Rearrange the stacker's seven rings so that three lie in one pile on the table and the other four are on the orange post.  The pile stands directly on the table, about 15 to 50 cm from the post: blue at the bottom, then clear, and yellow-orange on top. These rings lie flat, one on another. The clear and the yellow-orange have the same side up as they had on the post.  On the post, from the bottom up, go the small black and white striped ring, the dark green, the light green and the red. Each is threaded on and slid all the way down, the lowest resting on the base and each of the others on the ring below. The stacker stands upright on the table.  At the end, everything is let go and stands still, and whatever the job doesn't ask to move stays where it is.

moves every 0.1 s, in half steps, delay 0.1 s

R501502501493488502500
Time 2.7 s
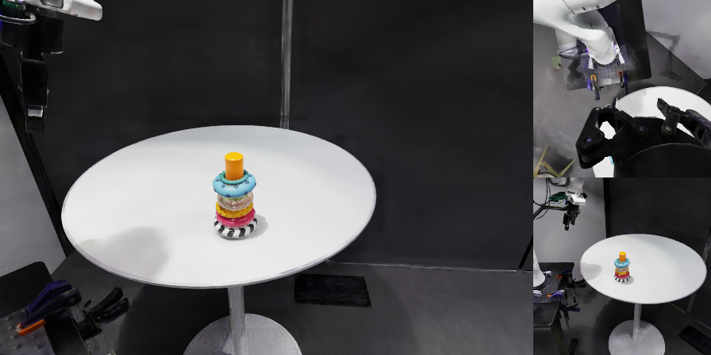C529 R408545368479596483445503583084e354463282

R506502503487474502500
R523510516475452504500
R541514530463434504500
R564522554455424507500
R582532574449418510500
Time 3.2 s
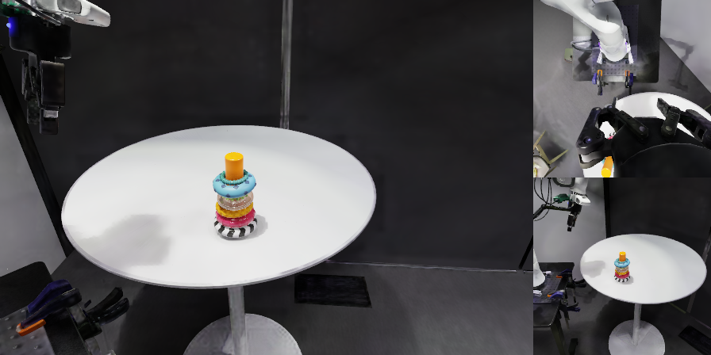C529 R411548369486594470427511568084e361460289

R601542591448418512500
R615550602447420513500
R624554610447424513500
R627556616449426513500
R628556617451428512500
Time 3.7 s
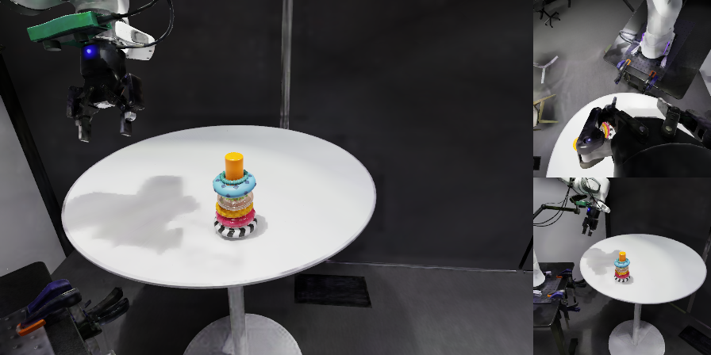C529 R430557383508581442404522517084e383457319

R628554617452428510500
R628554615454428509500
R627552610454426509500
R622550601452426507500
R615546591452424507500
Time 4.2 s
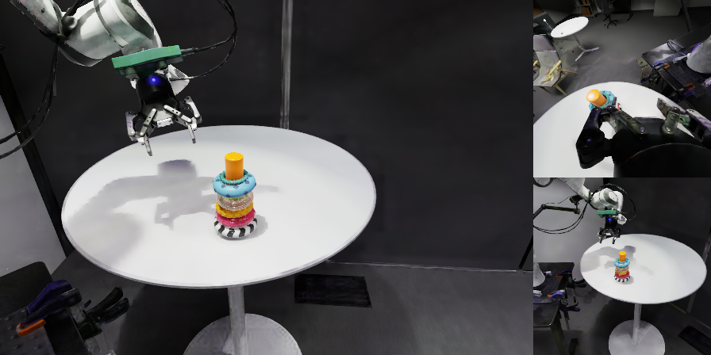C529 R454570402538564433408516464084e401468345

R594536572456436506500
R577526555465446505500
R559516539477466504500
R549510527489480503500
R535500519496492502500
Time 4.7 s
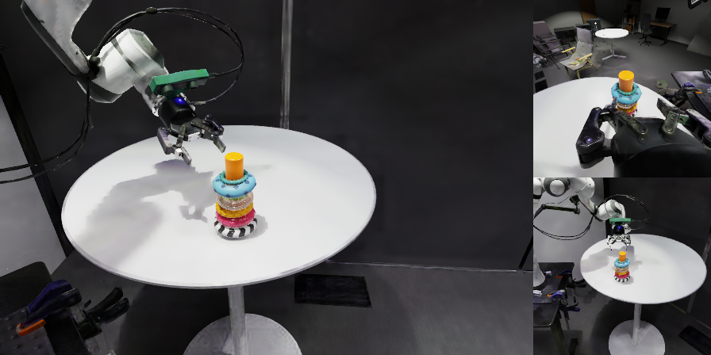C529 R468578411559551437427502432084e407478356

R525496515
R517494514
R512494514
R512496514
R512496511
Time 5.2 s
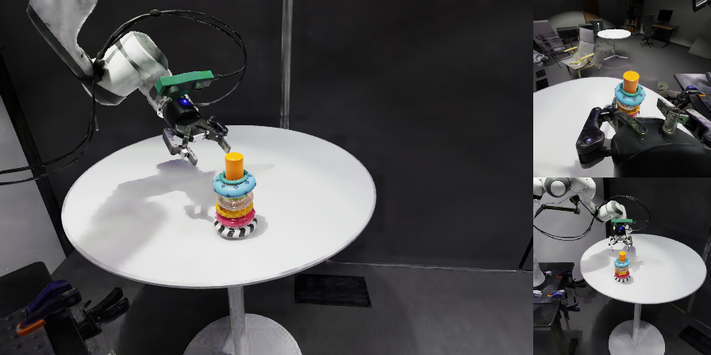C529 R471579412560550438428500430084e408479357

R510496510
R507498507
R503500506
hold
hold
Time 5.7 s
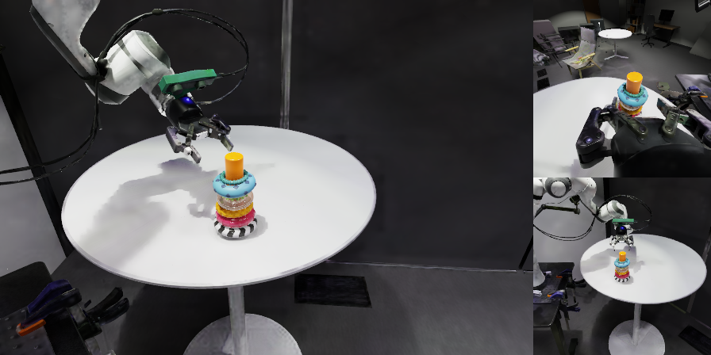C529 R473578413561550439429500430084e408479357

hold
hold
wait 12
R520504475500500500491
R541510453500500500491
R559522432500500500492
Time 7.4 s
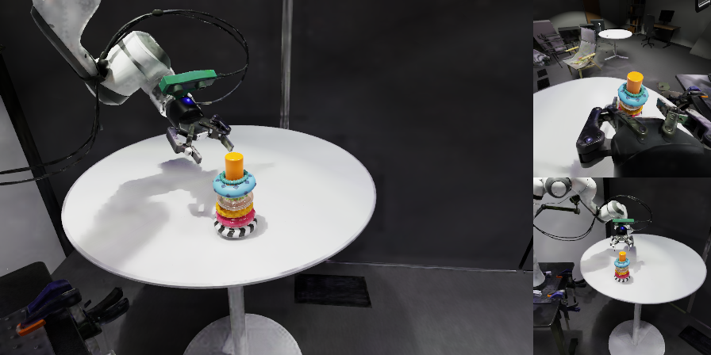C529 R474579413561550438429500430079e408480357

R568532418
R551530430
R531524447
R507514469
R495506485
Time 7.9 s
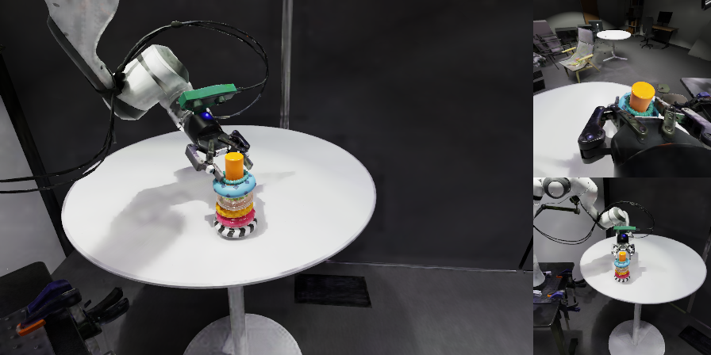C529 R485585402560549437428499431075e412479355

R491500489
R491498492
R493498490
R493498490
R493498490
R493498490
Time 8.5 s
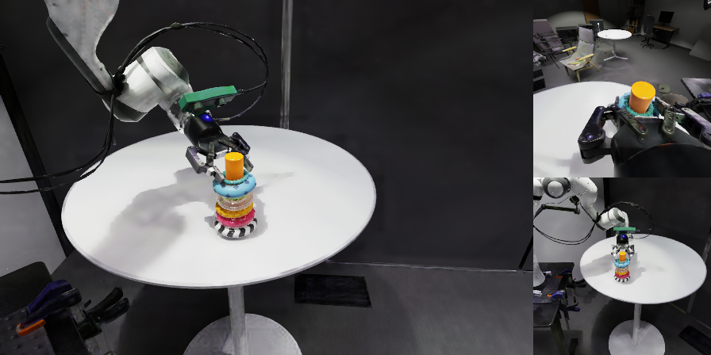C529 R485585402560549437429499430075e412479354

R494498492501498499460
R497500494500500500460
R500502497500500500460
R500504500501500501460
R500504500501500501460
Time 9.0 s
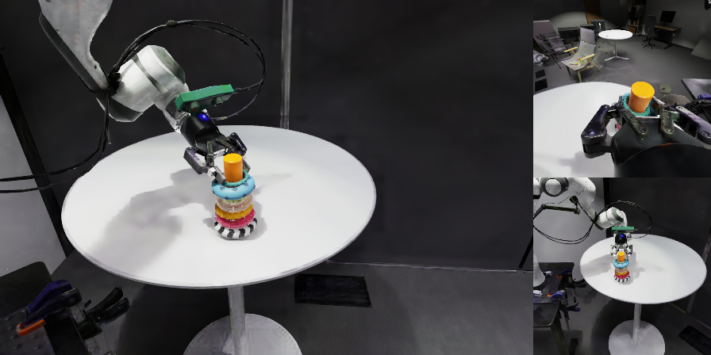C529 R484584400562549439429500429062e411477353

R501504501501500501460
R500504503500500500460
R500504503
R499504501
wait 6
R502478504
R503454506
R503402508
R505350510
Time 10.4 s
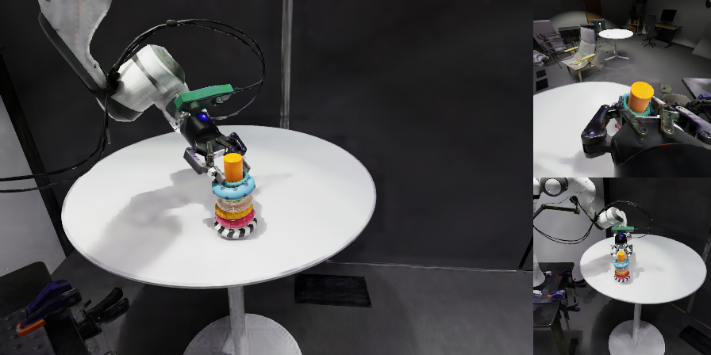C529 R484584401562550439430500429062e411477352

R517346546497488503490
R525366581497478503490
R531446608496474504490
R538518623494474503490
R539592619494478503490
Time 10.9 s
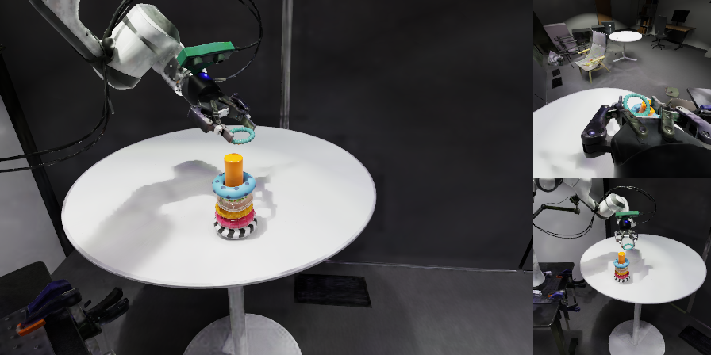C529 R488564411567551446436503423062e407472348

R542638613493480502490
R539662596493484502490
R535668582496488499490
R529668566497492497490
R525664556498494496490
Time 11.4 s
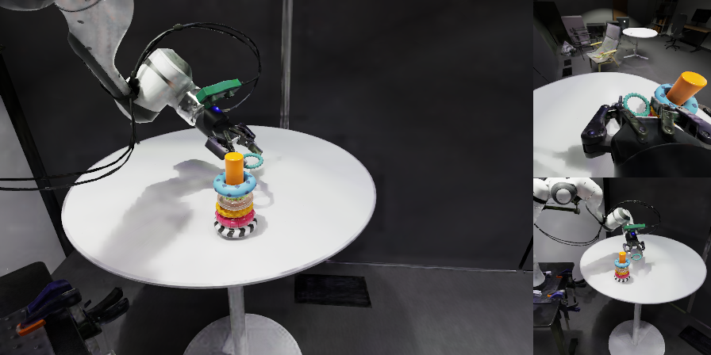C529 R493590428573551455448499415062e415489362

R521640545
R518616536
R517576532
R517544529
R515514528
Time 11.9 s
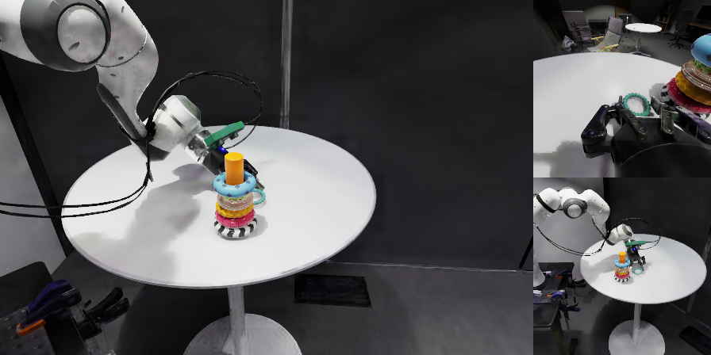C529 R494616431574551456450498414062e419505371

R512502525
R509502520
R508502515
R508502515
R508502515
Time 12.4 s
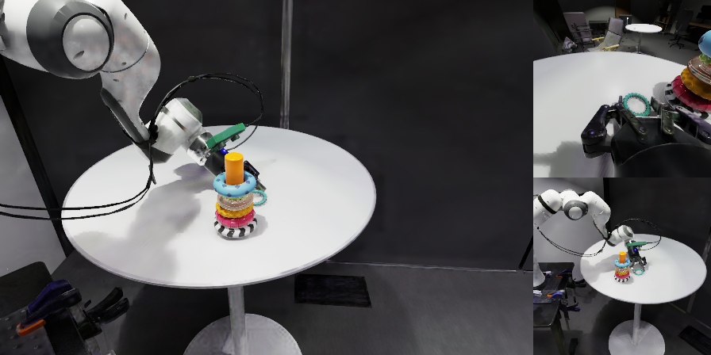C529 R495617432574551456450499414062e419508372

R505502513499498499522
R503502511500500500522
R503502508500500500522
R502500504499500501517
R501496501499500501508
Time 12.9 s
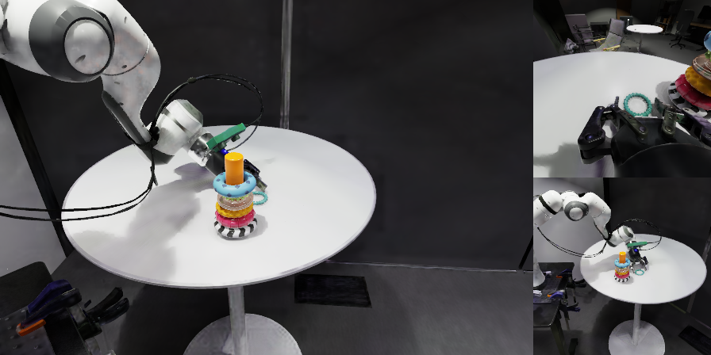C529 R496618434575550457450500413080e418510373

R500494500
R499492499
R497494497
R496496496
R497496494
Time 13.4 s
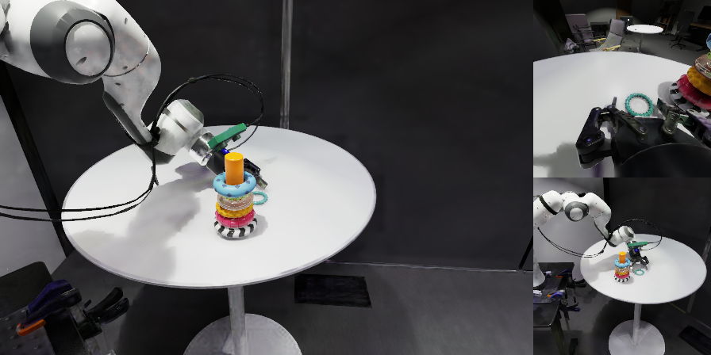C529 R496618435575550457450500413084e418510373

R498496496
R498496496
R498494496
R497494497
R497494497
R497496497
R498498496
R498498496
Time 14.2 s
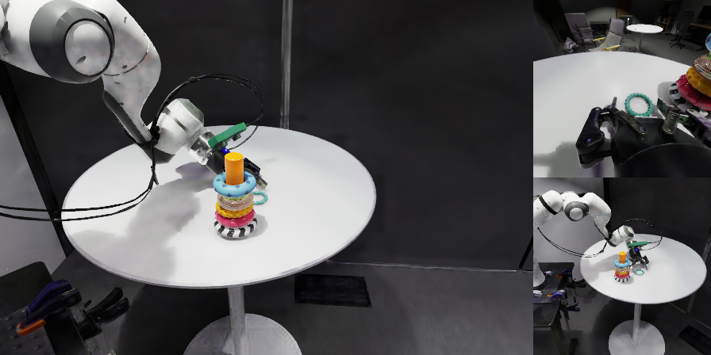C529 R496618435575550457450500413084e418510373

R498500496
R498500496
hold
hold
hold
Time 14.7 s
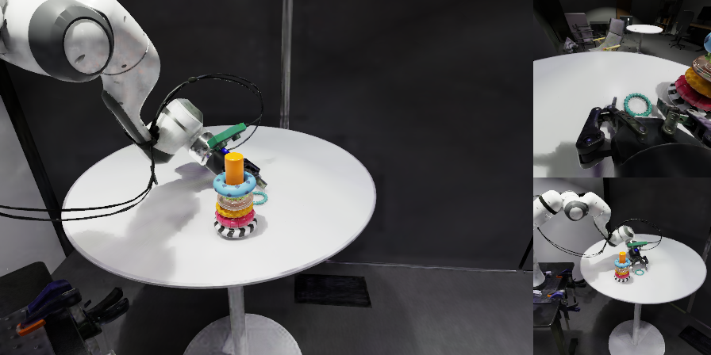C529 R496618434575550457450499413084e418509373

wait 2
R489478509501502499500
R478456515503502497500
R469444510522520482500
R465440503539538468500
R458440486551550457500
R454442476558556453500
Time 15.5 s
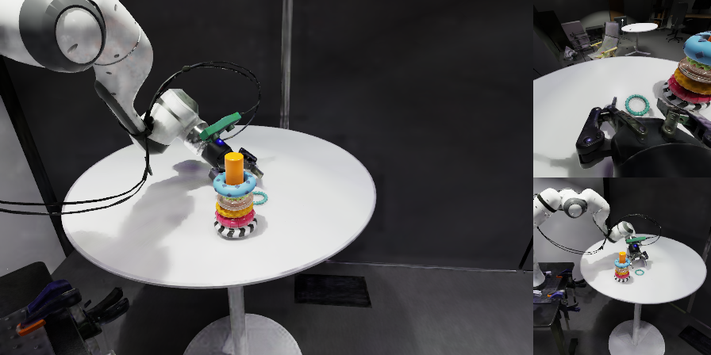C529 R492610436574550455442514420084e415506373

R448438465561558450460
R442430457562560448460
R437424450562560448460
R436420446562560448465
R437422441562560448474
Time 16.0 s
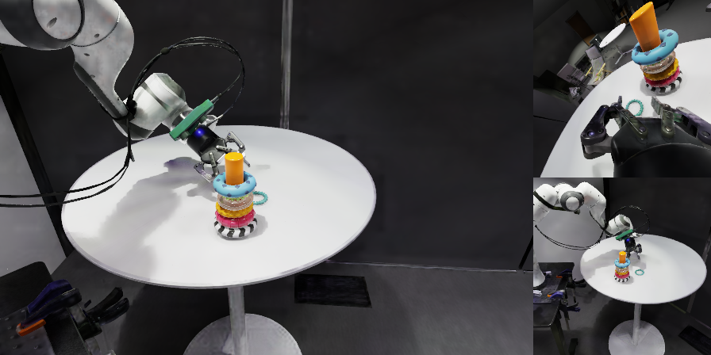C529 R482599431571547447430558459060e409498372

R440426438562560448483
R446434438562560448492
R451442438560560447500
R466454446552552453500
R474466454545544460500
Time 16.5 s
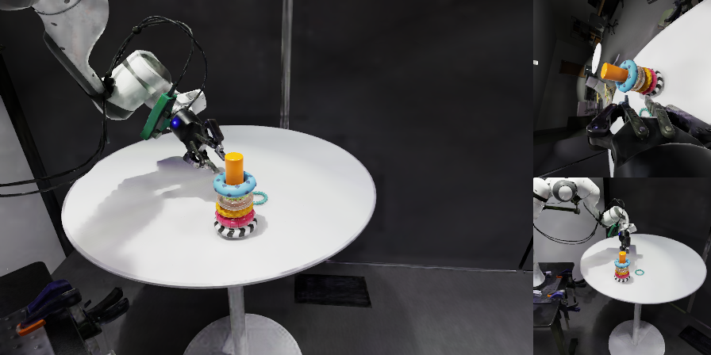C529 R473589423565549441444583508038e404488367

R487480461529530472500
R496490466518520481500
R499496477510510490500
R500500489505506494500
hold
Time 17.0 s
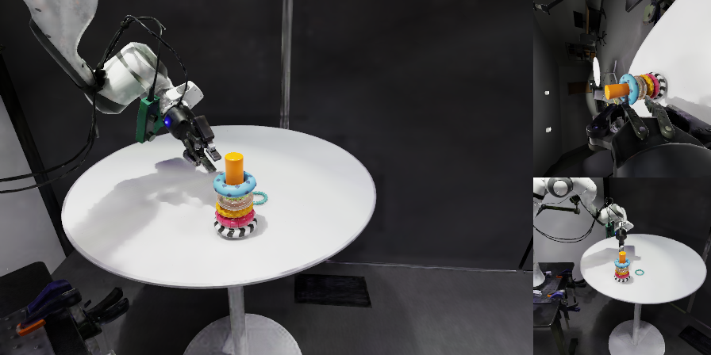C529 R470584415561550438463587534038e403482362

hold
hold
R500502503
R500502503
hold
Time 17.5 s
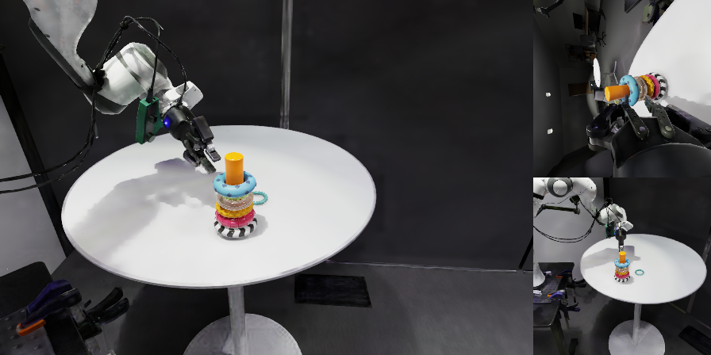C529 R470585415561550438465587535038e402482362

hold
hold
R518516487
R534530472
R539532468
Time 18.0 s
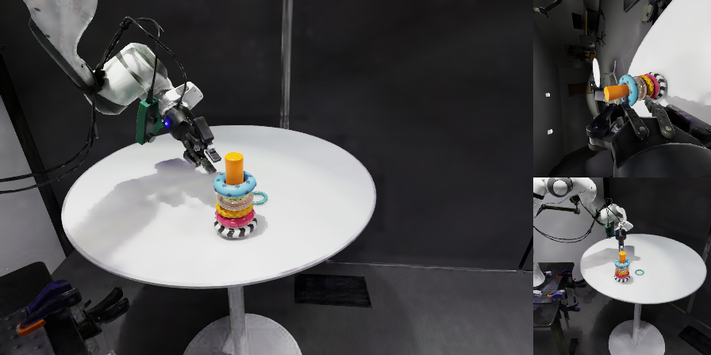C529 R470585415561550439465587535038e403482362

R537528469
R528516482
R517506494
R511500502498494496500
R510498504498494496500
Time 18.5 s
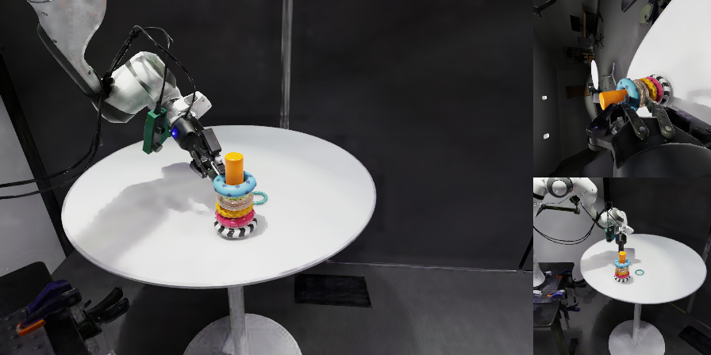C529 R474590410559552438464586537038e405482361

R510498504498494496500
R510496504498496496500
R509498503
R506498503
hold
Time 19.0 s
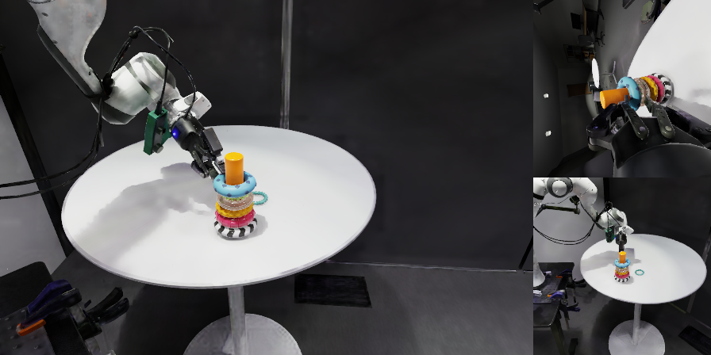C529 R475590410561551439464586536038e405482361

hold
hold
R500502500500500500493
R500502500500500500493
R500502500500500500494
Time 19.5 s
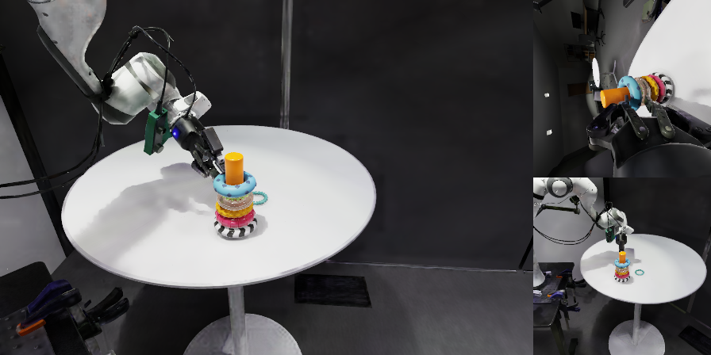C529 R476589410561550439465587536034e405482361

hold
hold
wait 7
R500502500500500500469
R500502500500500500469
R500502500500500500471
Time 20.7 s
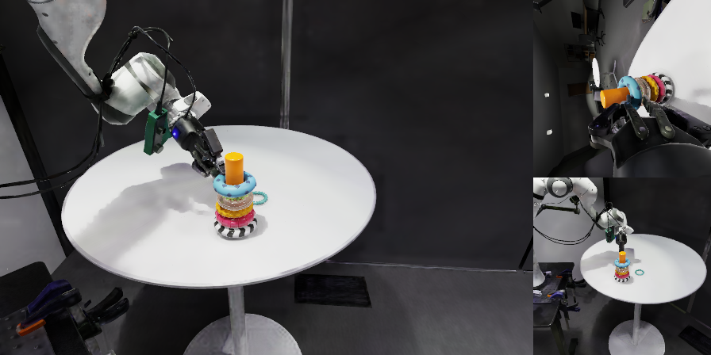C529 R476590410561550439465587536029e405482361

R500502500500500500472
R500502500500500500472
R500500500500500500472
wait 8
R499478501
R499454501
R499400501
R499350501
R510322512499488504490
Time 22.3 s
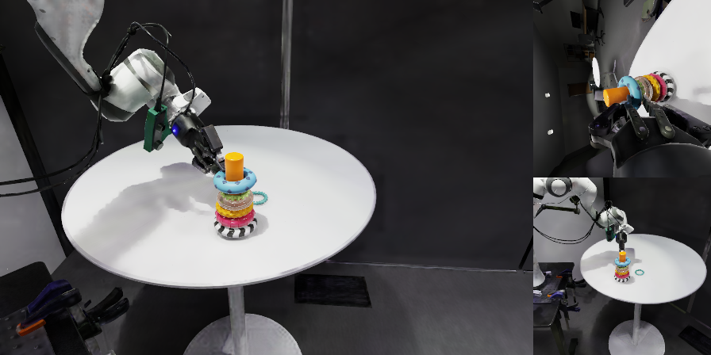C529 R476585411562550439465587536028e404480360

R519318523500476508490
R547388552500466511490
R572462575500462511490
R589540592500462511490
R598588600498466511490
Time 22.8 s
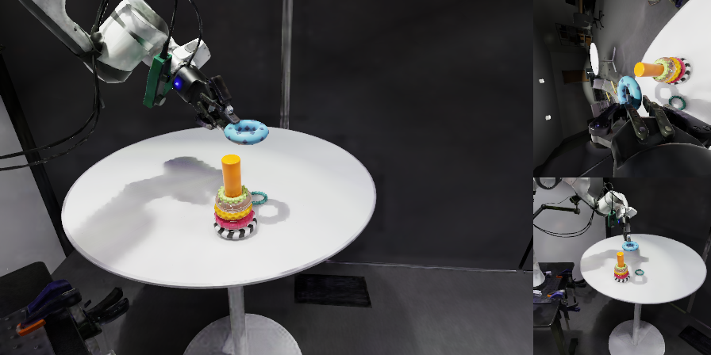C529 R482562419568554450458584534028e401472351

R601614606496470510490
R600622610496472507490
R597628610497472506490
R593628609499472507490
R587632603499472507490
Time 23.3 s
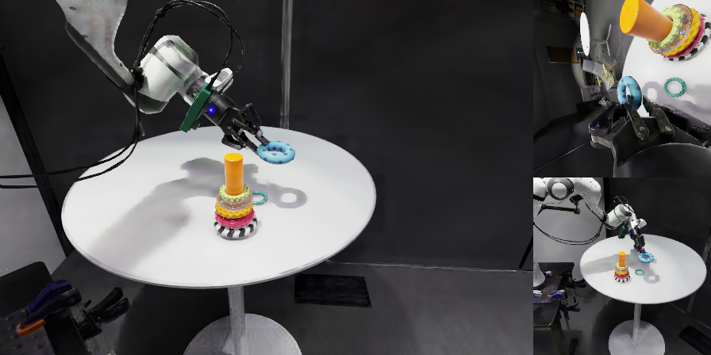C529 R499585436574559467446581525028e412485361

R584634598500470506490
R568622580500476503490
R555608565497484500490
R537574548496490499490
R524546542497492497490
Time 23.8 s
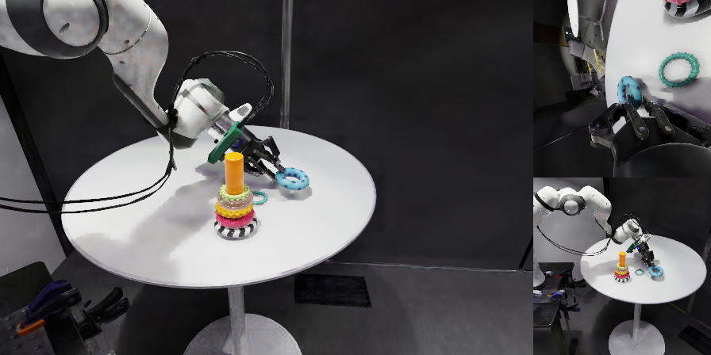C529 R510608447575563478440578519028e420503369

R518518533497494497490
R514500526498494496490
R511498521
R508498518
R506498517
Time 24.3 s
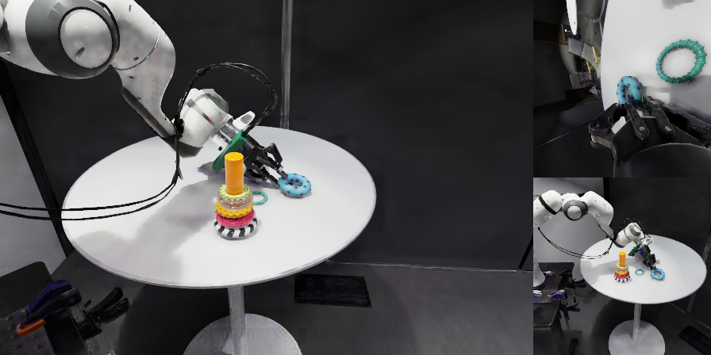C529 R512614450575563479440578518028e422510371

R506498517
R506498517497496497514
R506498514497496497511
R505498510497498497511
R503496506497500500506
hold
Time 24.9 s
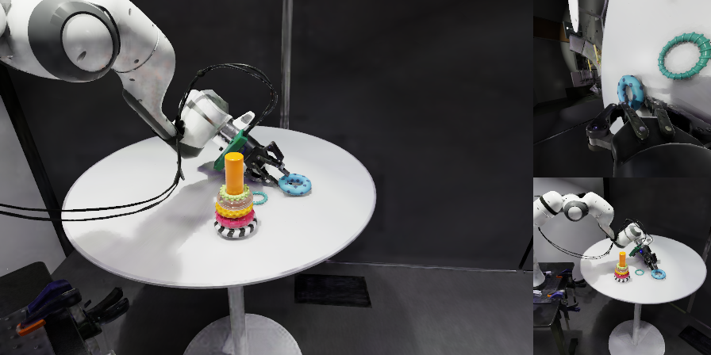C529 R513615452576562480441579516039e421511372

hold
R498498493
R497502492
R496502493
R497500494
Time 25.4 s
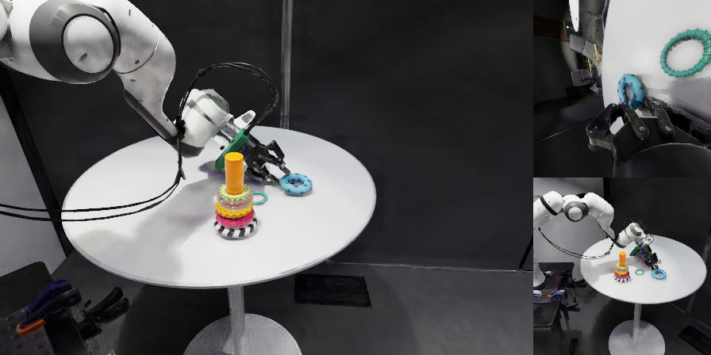C529 R513614453576561480440579515039e421512372

R497500494
R498498496
hold
hold
hold
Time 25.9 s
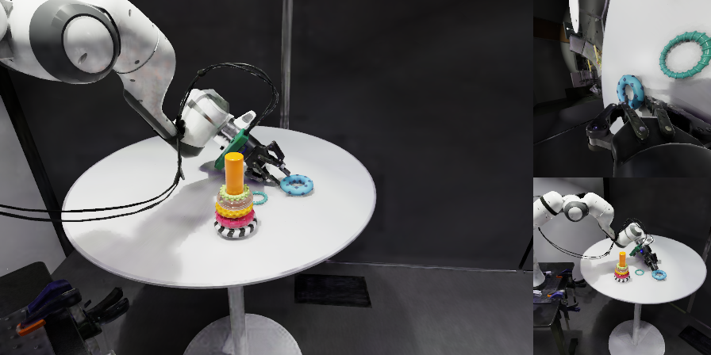C529 R513614452576562479440579516039e421512372

hold
R476482505
R455464513
R441450502479490511500
R436440487455482521500
R428434451436476530500
R424430423428472534500
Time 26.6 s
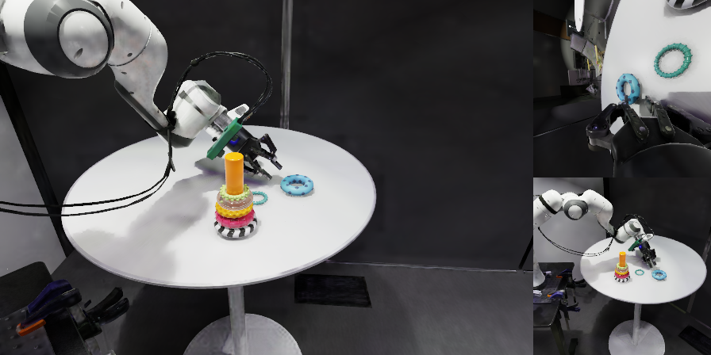C529 R506609453573563474435576502039e418509372

R414428395425470536540
R404428374423468538540
R400426358423468538540
R400426346423468538535
R410432345423468538526
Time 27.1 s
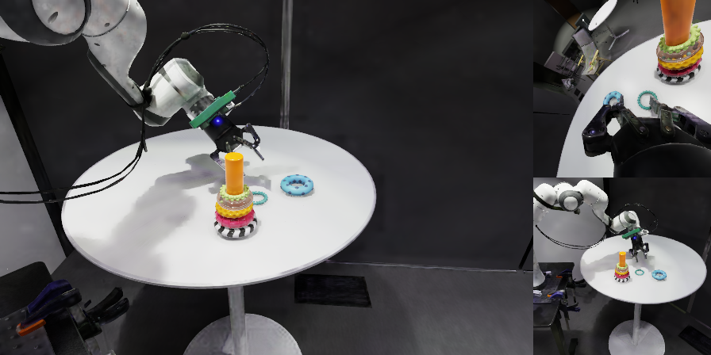C529 R490598437564562455424548457062e414497369

R418440347423468538518
R440454370433472533510
R460468394444476527500
R482480417465484517500
R495490435482490508500
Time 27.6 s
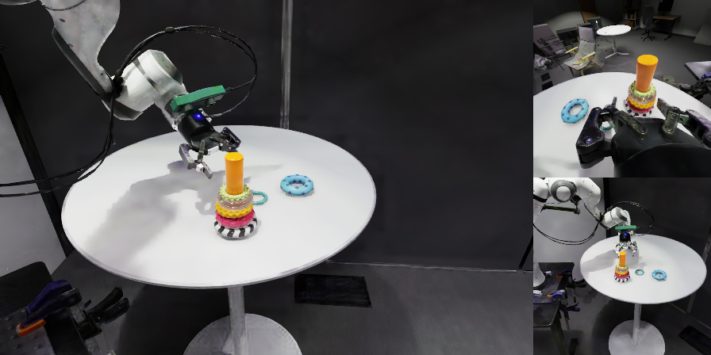C529 R478590417561552440427508433084e410486363

R501492455494494503500
R505488469
R506486481
R507488487
R505490489
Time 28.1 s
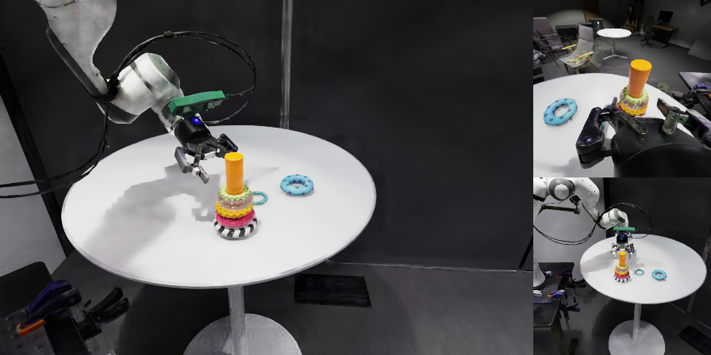C529 R477590410560549437428498430084e409484361

R505492489
R505494491
R506496497
R504498501
R503500503
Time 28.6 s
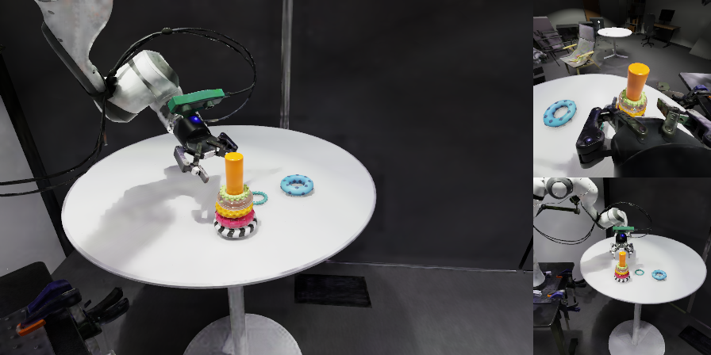C529 R477588408560550438429498429084e409482359

R502502504
R502504504
R502504504
R503502503
R501502501
